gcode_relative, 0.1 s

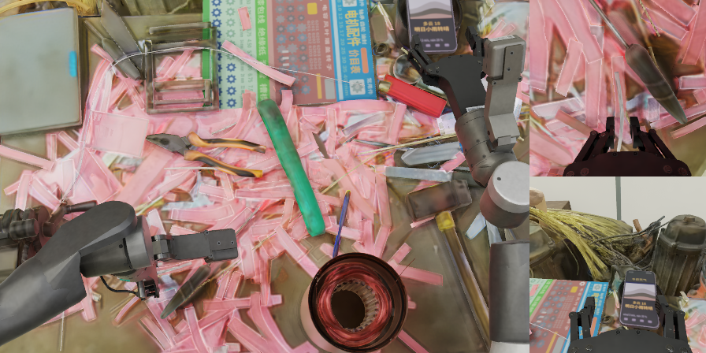R 574 -233 182, 96 13 -26, 13 -99 -2, 72. L 282 203 14, 0 0 -100, -99 -14 0, 18. Camera 156 36 1020, 26 -1 -97, -4 -100 0

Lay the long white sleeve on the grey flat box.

T2 G91 G1 X-0.4 Y-0.3 Z-1.6 A0.0 B0.0 C0.0 S17.6
